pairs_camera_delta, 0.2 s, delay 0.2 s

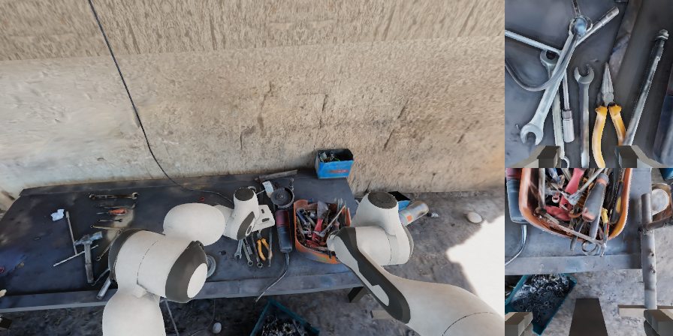R 344 274 856, 4 69 72, 100 -6 0, 78. L 0 282 1112, 10 67 73, 96 -26 10, 37. Camera 1133, -3 -68 -73

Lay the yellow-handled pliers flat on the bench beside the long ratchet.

L: position x=+27 y=+7 z=+45 rotation rx=+0.3 ry=-1.5 rz=-1.3 grip=+2
